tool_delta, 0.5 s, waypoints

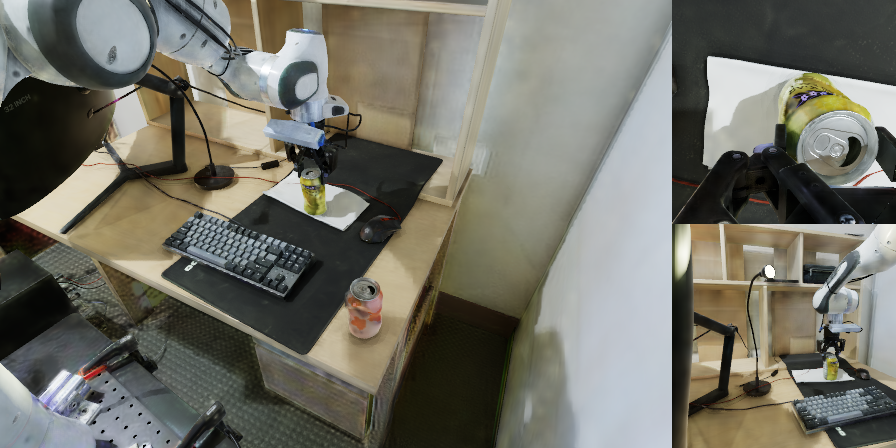R -65 519 813, 0 100 0, -88 0 48, 66. Camera 629, -1 64 77, 100 1 0

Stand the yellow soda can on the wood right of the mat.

R502497450500500499499
